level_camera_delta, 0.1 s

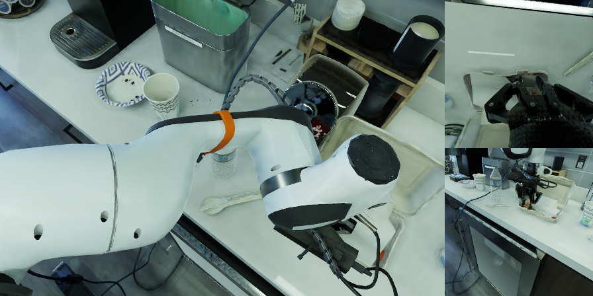R 191 711 191, 2 100 5, -82 -1 57, 43. Camera 752, 0 89 45, 100 1 0

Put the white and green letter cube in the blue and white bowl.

R500500500500500500501
